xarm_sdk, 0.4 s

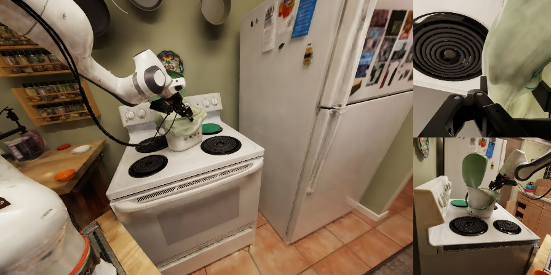R 586 120 188, 50 -1 -87, 12 99 5, 58. Camera 98 -396 394, 70 57 -42, 60 -80 -9
arm.set_servo_cartesian([586.2, 119.8, 188.2, 176.4, 29.9, 171.1])
arm.set_gripper_position(556)

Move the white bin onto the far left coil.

arm.set_servo_cartesian([599.6, 120.8, 173.4, 176.1, 30.0, 170.6])
arm.set_gripper_position(129)
